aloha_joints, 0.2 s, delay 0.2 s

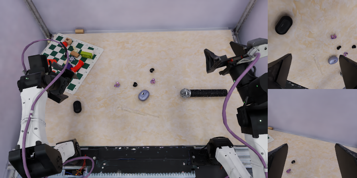R joints 3 37 58 -9 -13 1, 267 -251 436, 94 29 19, 29 -96 2, 87. L joints 13 66 66 -60 7 -50, 269 318 196, 49 -1 -87, 75 -49 43, 87. Camera -156 10 960, 47 3 -88, 0 -100 -4
[0.224, 1.159, 1.158, -1.053, 0.122, -0.870, 1.00, 0.053, 0.640, 1.015, -0.150, -0.235, 0.026, 1.00]

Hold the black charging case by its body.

[0.263, 1.273, 1.130, -1.149, 0.070, -1.152, 1.00, 0.053, 0.640, 1.015, -0.150, -0.235, 0.026, 1.00]
